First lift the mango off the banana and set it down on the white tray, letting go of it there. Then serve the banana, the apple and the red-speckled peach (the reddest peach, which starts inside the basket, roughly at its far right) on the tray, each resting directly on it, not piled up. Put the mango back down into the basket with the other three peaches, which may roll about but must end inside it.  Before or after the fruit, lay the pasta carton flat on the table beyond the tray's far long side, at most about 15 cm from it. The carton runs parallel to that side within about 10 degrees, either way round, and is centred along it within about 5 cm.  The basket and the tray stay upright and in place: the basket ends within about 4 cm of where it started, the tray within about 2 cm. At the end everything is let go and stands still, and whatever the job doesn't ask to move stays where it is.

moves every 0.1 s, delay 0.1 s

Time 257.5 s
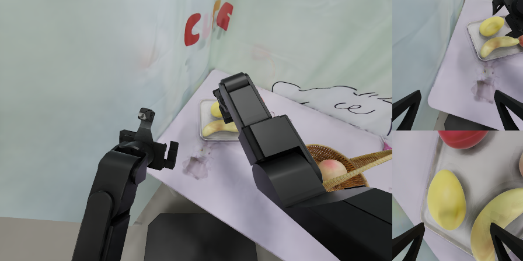C560 R529639359506593535535531412088e557588280 L474607308517571569597500475099e441602206

R502490524501496500500
R499491516501497501500
R496491511
R494489510503499501500
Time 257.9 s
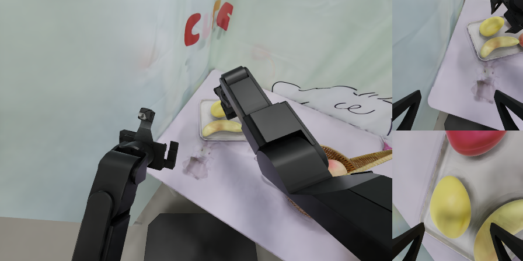C560 R531640363505595532539527412088e559584286 L474607308517571569597500475099e441602206

R494487511504499501500
R493486511504499502500
R493486511504499502500
R494488509503499501500
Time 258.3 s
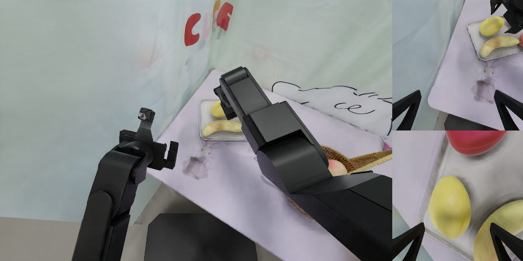C560 R531640363505595532539528412088e559583286 L474607308517571569597500475099e441602206

R496491507
R496494503
R497497501
R498498500
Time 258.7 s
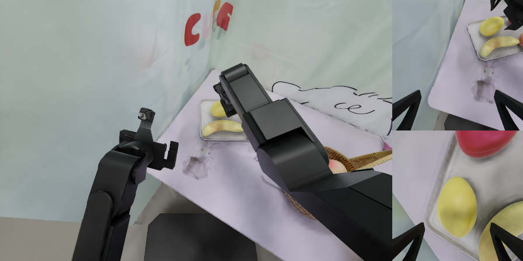C560 R530638365505594534539530413088e559583287 L474607308517571569597500475099e441602206

hold
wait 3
R500503502499499502500
R500506505498497503500
R504509508496496503500
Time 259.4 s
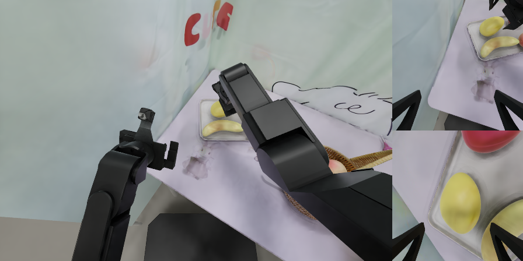C560 R527638366499594534541532414088e559581288 L474607308517571569597500475099e441602206

R511511508495496502500
R514515506495495502500
R511518504495495504500
R510520501496496503500
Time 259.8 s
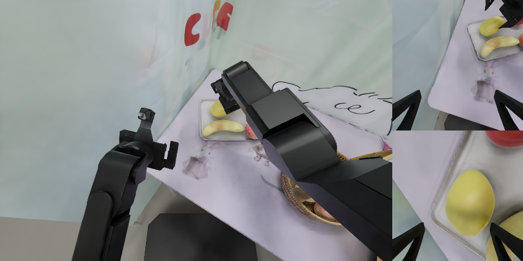C560 R527642370488595530546532417088e561577293 L474607308517571569597500475099e441602206

R509520500497497502500
R507518499497499502500
R507515498
R504510500499500500500
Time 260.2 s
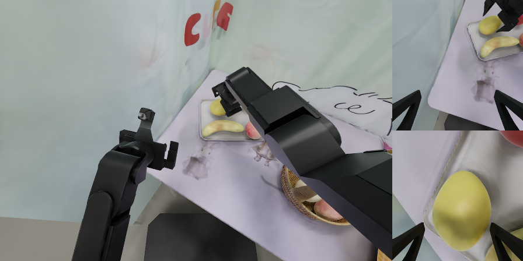C560 R528648370484595528548532418088e562574295 L474607308517571569597500475099e441602206

R502508501
R502508500
R500507500499501500500
R497505500
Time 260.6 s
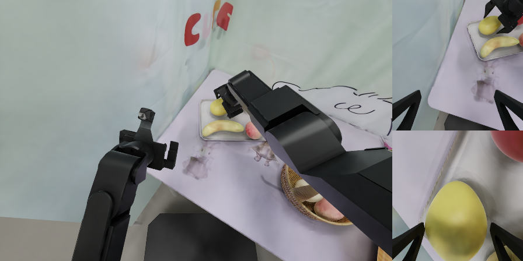C560 R530651371484595528548532418088e562573296 L474607308517571569597500475099e441602206

R497505500
R499503500
R499502499
R499501499499500501460
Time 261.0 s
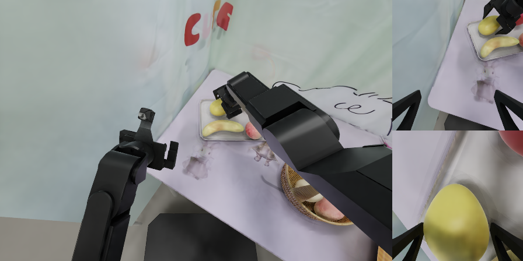C560 R529652371484595528548532418088e561572297 L474607308517571569597500475099e441602206

R499500499499500501460
R500500499499501500466
R500500499499501500471
R499500500499500501471
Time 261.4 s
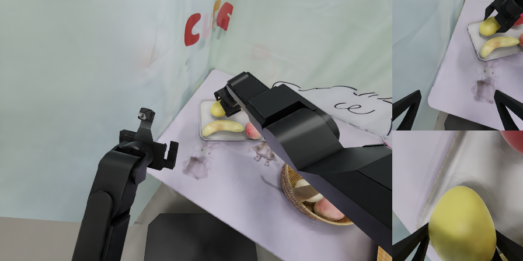C560 R529652371484595528548532419070e560572297 L474607308517571569597500475099e441602206

R499500500500500501471
R499495499500500499490
R498491499
R494484501503497498490
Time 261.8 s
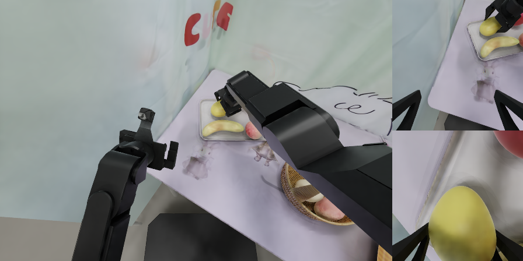C560 R529651371484595527548531418070e560572297 L474607308517571569597500475099e441602206

R492481499504496496490
R486480496505495495490
R484478496506496495490e503508492
R488484499505497497490
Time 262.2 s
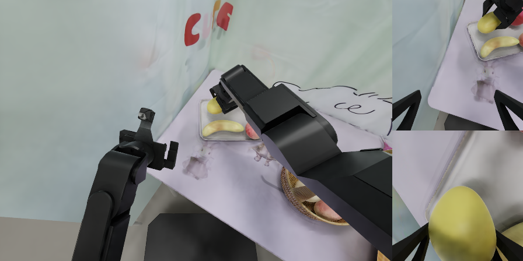C560 R523643370489595530552531420070e560574295 L474607308517571569597500475099e441602206

R495493500503497499490
R504501499
R505503498
R505502498
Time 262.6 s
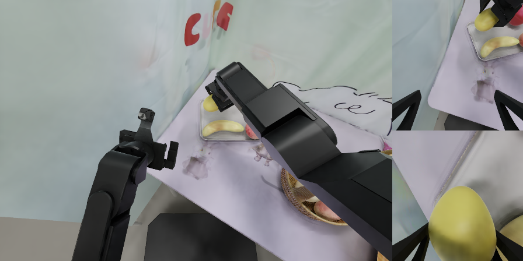C560 R520640370488594532553533422070e560575295 L474607308517571569597500475099e441602206

R505502498
R505502499
R504502499
R502501499
hold
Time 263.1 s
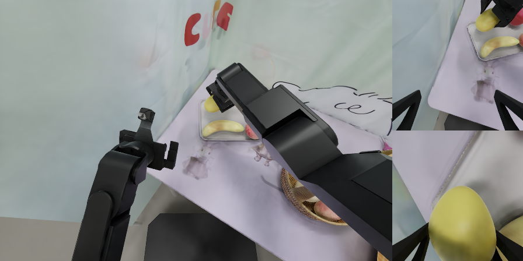C560 R521641370489594532554533422070e561575294 L474607308517571569597500475099e441602206

hold
hold
R500498501
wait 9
R498497499503502500490
R497495497505504499490
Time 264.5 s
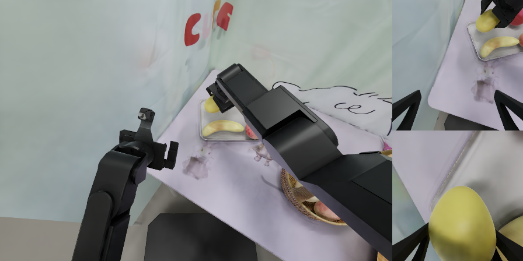C560 R522641370490594533554533422069e561576294 L474607308517571569597500475099e441602206

R493496491505505500490
R491497489505506500490
R489493488507507501490
R484490487509507502490
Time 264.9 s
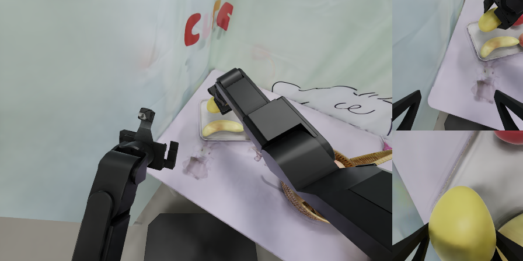C560 R524639368499590543549538421069e560583286 L474607308517571569597500475099e441602206

R483490481510507503490
R487492476510507503490
R491492473509506504490
R494491472509506504490e498522460
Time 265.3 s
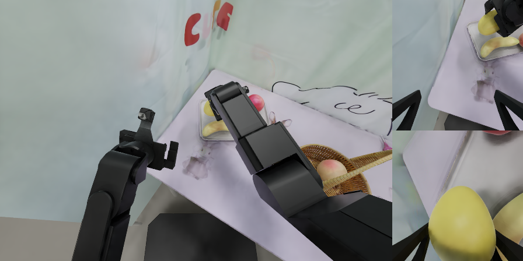C560 R521636361503584554543548423069e557592275 L474607308517571569597500475099e441602206

R500487471510505504490
R502488467510503505490
R512488459511503504490
R518490452510502503490
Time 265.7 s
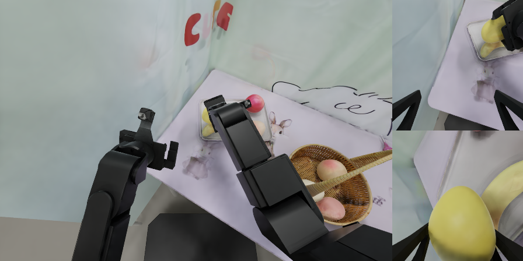C560 R521632347503575566535561429069e559601254 L474607308517571569597500475099e441602206

R523489444510501503490
R523487439510500503490
R523488434508499503490
R522490433506499503490
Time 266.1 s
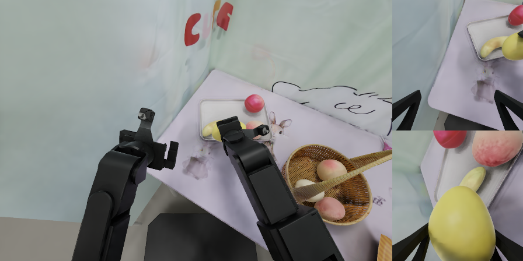C560 R531629324501566575532571437069e569604227 L474607308517571569597500475099e441602206

R522490434505499502490
R522491433504500502490
R524492435e520473424
R525494436501500500490e518467427
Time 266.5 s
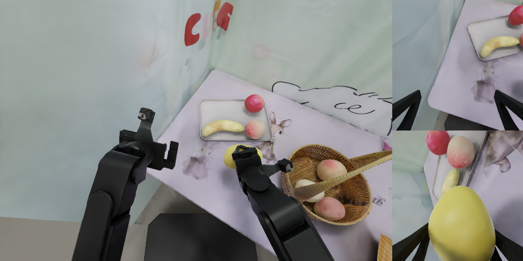C560 R538626298498561579532575442069e580597199 L474607308517571569597500475099e441602206

R529494442
R532496444
R538495445500501498490
R542494444500501498490
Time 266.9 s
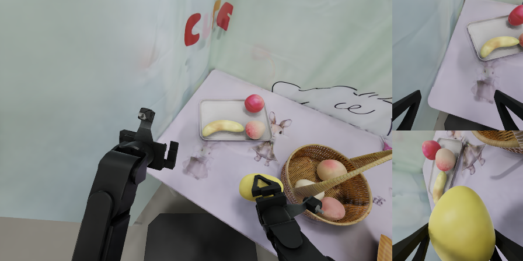C560 R549623276498558581531578445069e590581175 L474607308517571569597500475099e441602206

R553497450498500495490
R558496460498499495490e530439468
R566493479500498494490e530447481
R572496486500499493490
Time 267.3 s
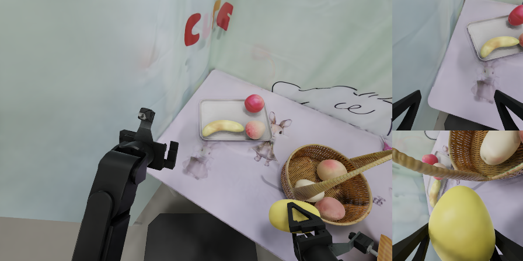C560 R568619261497557582535577447069e603560162 L474607308517571569597500475099e441602206

R573498504501497491490
R572502515500497491490
R558503535502496492490
R547504549503496492490e522517532
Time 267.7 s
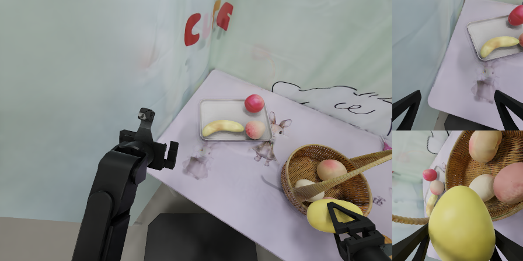C560 R591619266496556582547574451069e615552167 L474607308517571569597500475099e441602206

R529505563504495494490e517532541
R520508564503495495490
R507515558499493494490
R498522549496492493490
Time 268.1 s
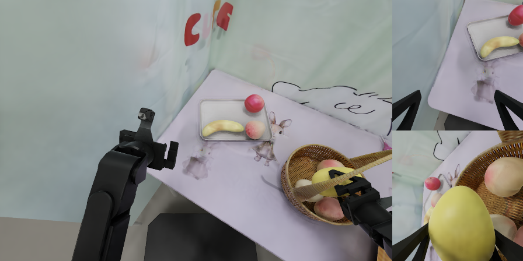C560 R597620287493554584555573459069e621560181 L474607308517571569597500475099e441602206

R495524536494491494490
R498524527492492494490
R503522516491494493490e505509529
R503518513492494493490e503507524
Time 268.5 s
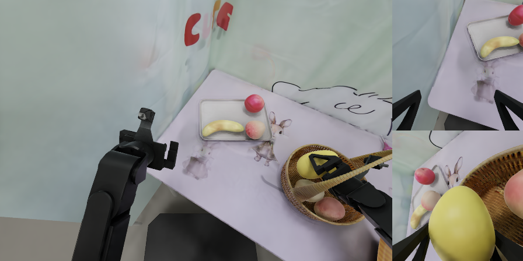C560 R594629301487562578567564461069e626567198 L474607308517571569597500475099e441602206

R503516509493495495490
R504514507494496495490
R506508505497499496490
R504504503
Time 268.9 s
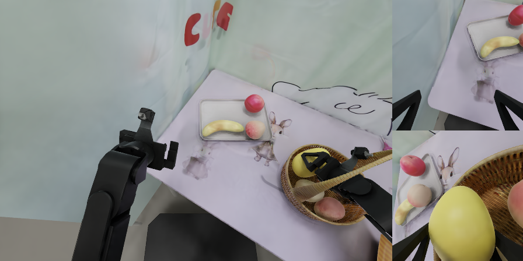C560 R593634303486569571574555461069e627569205 L474607308517571569597500475099e441602206

R504502501
R505502501
R504502501
R505502501
R503501502
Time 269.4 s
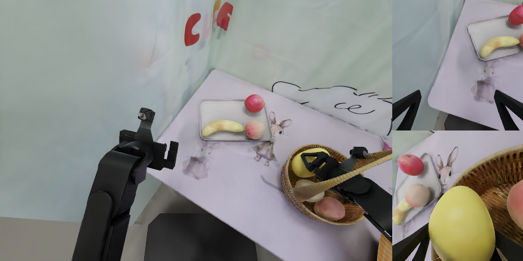C560 R594635303486570570574554461069e627569205 L474607308517571569597500475099e441602206

R502500502
hold
hold
hold
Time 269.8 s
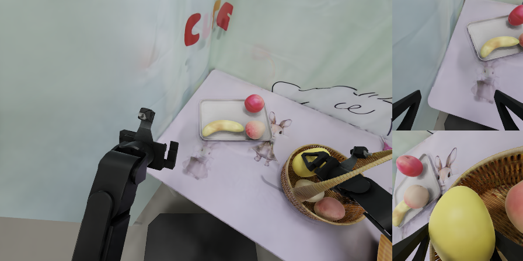C560 R594635304487570570574554460069e627569206 L474607308517571569597500475099e441602206

R502503501498497499490
R504507502496494498490
R505510504494492496490
R505511503493493495490
R501510502492495496490
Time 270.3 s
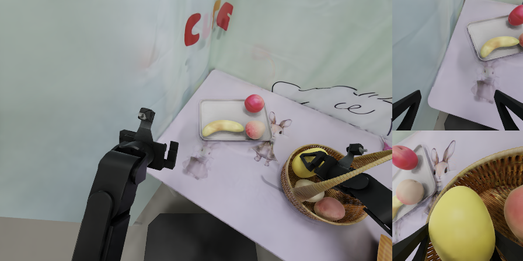C560 R595639305483575564579549464069e629568211 L474607308517571569597500475099e441602206

R498510501492496497490
R497508501494496497490
R498507500495497497490
R499508498495498497490
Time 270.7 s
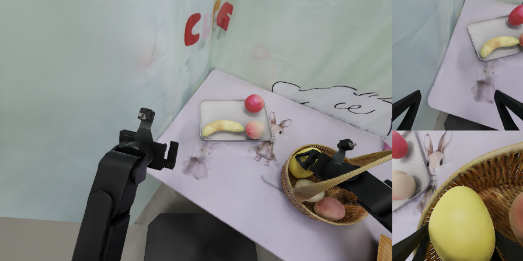C560 R594642305483581555583542463069e630569216 L474607308517571569597500475099e441602206

R498508498495498497490
R497507499495497498490
R496507498496497498490
R498505498498499499490
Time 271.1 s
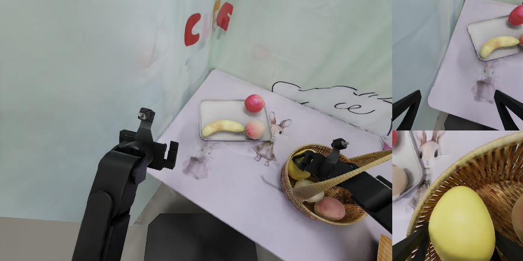C560 R593645305484585550585538463069e629569219 L474607308517571569597500475099e441602206

R498503498
R499502498499500500514
R500501497499500500512
R499501498499500500511
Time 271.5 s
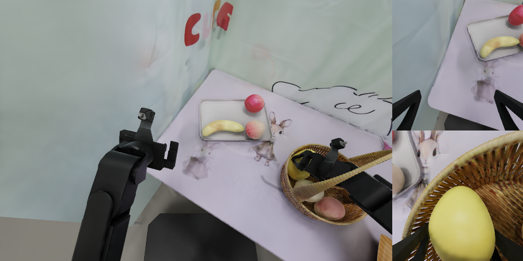C560 R593646305485585550586536463074e629569220 L474607308517571569597500475099e441602206

R499501498
R498500498
hold
hold
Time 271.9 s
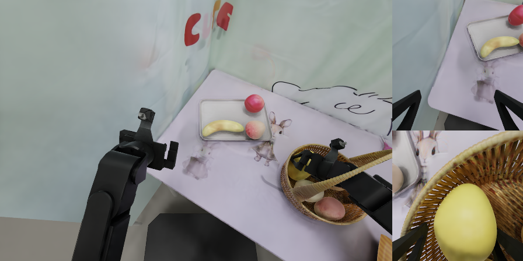C560 R593646304485586549586536463079e630569220 L474607308517571569597500475099e441602206

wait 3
R501497497
R503494493501500499500
R505490490503501498500
R506488487503501498500
R507483486503501498500
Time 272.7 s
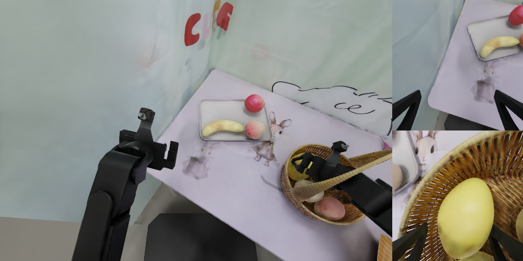C560 R594645301487585550586535463079e630568218 L474607308517571569597500475099e441602206

R508479486504502497500
R508477480504503495500
R507477476504503495500
R513477470503503494500
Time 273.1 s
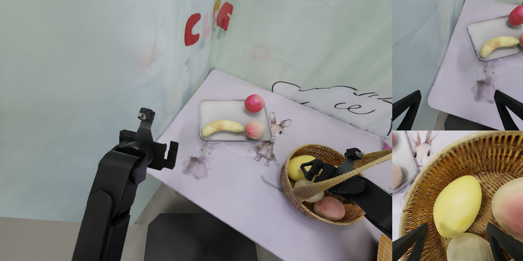C560 R597639294494584554586532460079e633562210 L474607308517571569597500475099e441602206

R523477465502504492500
R533477465499504492500
R538476467496505492500e508464474
R549478479493505491500e510464486
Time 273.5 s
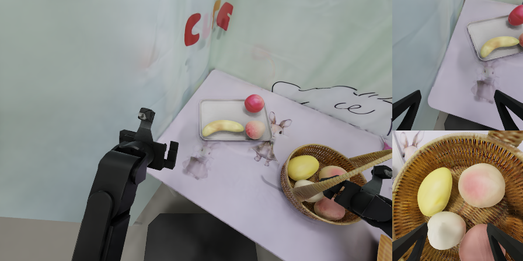C560 R610632278508585552586520453079e637550201 L474607308517571569597500475099e441602206

R552481487492504492500
R562486497489503492500
R568493499485504492500
R574499499485504492500
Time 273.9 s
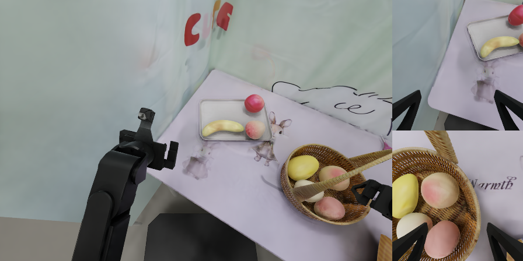C560 R629628274516592536585505448079e641537202 L474607308517571569597500475099e441602206

R573500499486503494500
R576503493487504494500e507483519
R578506489487505494500e505490517
R578507486489506494500
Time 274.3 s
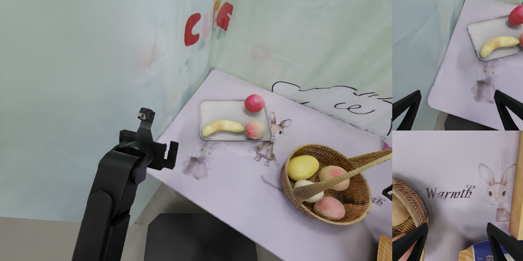C560 R650630271520596518585493447079e645529210 L474607308517571569597500475099e441602206

R577506483490505494500
R570503479490504495500
R562502478492504495500
R549500482494503495500
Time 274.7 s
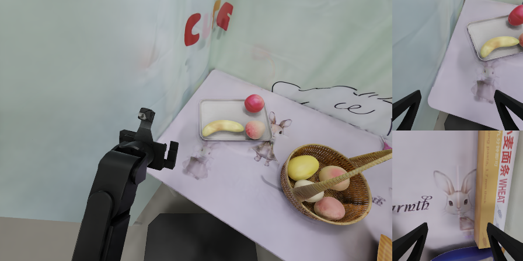C560 R677634264524597503582482446079e646529216 L474607308517571569597500475099e441602206

R539499486495503496500
R523498494498502498500
R512497498
R504498499
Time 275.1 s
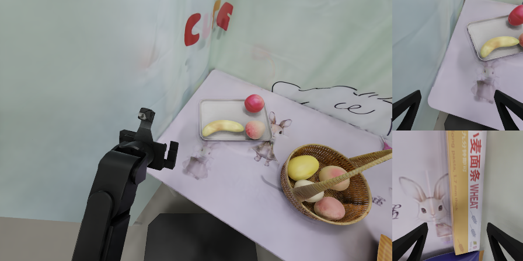C560 R686634261526596499580477445079e646530217 L474607308517571569597500475099e441602206

R502498500
R502498501
R502498500
R502498500
R502498500
R501498501
R501499501
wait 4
R502503499
R504507499
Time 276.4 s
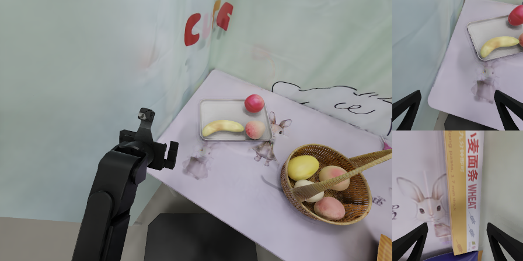C560 R687634261527596499580477445079e646531218 L474607308517571569597500475099e441602206

R508510499
R506516496
R506521492
R508522493
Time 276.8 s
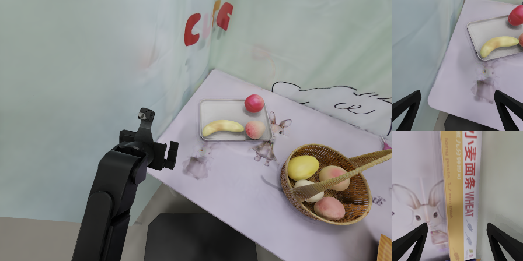C560 R691638261527596500581477445079e645535219 L474607308517571569597500475099e441602206

R508521494
R508519494
R505517495
R505515495
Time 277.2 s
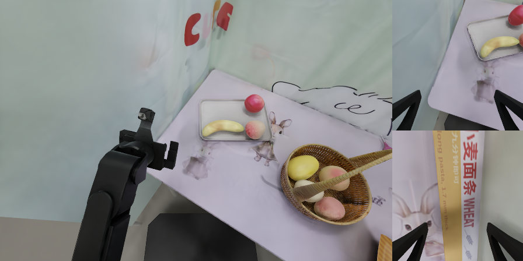C560 R693644261527596500581478445079e643542221 L474607308517571569597500475099e441602206

R504514494
R504513493
R504512492
R503511492
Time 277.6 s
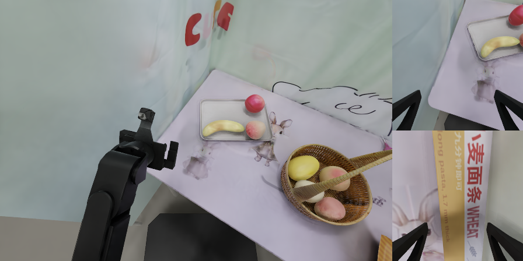C560 R693648262526597501581479445079e642546223 L474607308517571569597500475099e441602206

R500500500500500500500 B500500500
R500500500500500500500 B500500500
R497500498
hold
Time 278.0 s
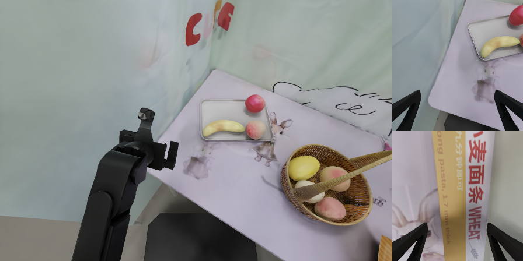C560 R694649261526597501581479445079e642547223 L474607308517571569597500475099e441602206

hold
hold
hold
hold
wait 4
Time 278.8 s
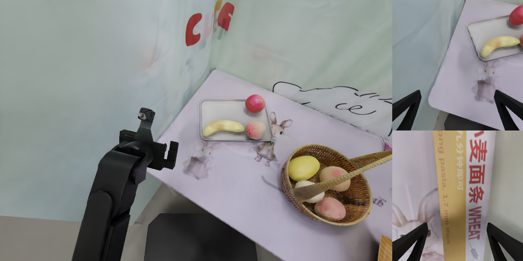C560 R694649261526597501581478446079e642547222 L474607308517571569597500475099e441602206

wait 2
R497500497
R494500494498500500500
R490500490497500501500
R489499491498501501500
R485499487497501501500
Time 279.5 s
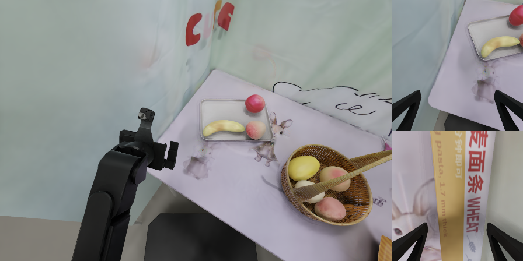C560 R692649257527596497581475447079e642545221 L474607308517571569597500475099e441602206

R481500483495501501500
R479502479494500502500
R480504479495500502500
R485503481496501501500
